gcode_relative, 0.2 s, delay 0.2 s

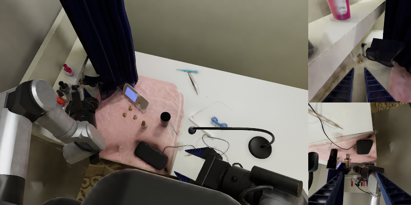R 229 -78 119, 21 69 -69, -96 28 0, 74. L 426 369 24, 82 48 -32, 45 -88 -15, 24. Camera 140 -6 818, 36 9 -93, 23 -97 0

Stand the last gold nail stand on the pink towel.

T1 G91 G1 X0.0 Y0.0 Z0.0 A0.0 B0.0 C0.0 S75.3
T2 G91 G1 X26.8 Y15.9 Z-6.0 A1.7 B1.2 C2.2 S24.3
